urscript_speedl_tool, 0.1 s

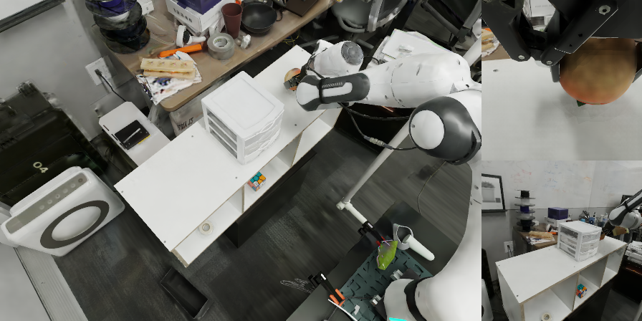R 200 911 793, -29 85 45, 84 0 54, 67. Camera 959, 0 89 45, 100 0 0

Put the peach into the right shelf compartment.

speedl(in_tool([-0.122, 0.014, -0.078, -0.06, -0.10, 0.09]), a=5)
rq_move(177)
